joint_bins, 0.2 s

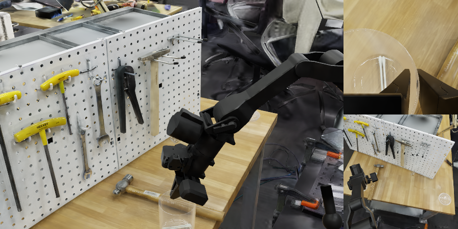R joints 39 129 91 -22 0 0, 417 332 87, 39 30 -87, 62 -78 1, 4. Camera 13 972 731, 47 -73 -49, -84 -54 0

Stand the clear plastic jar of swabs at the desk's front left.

128 128 128 128 128 128 108
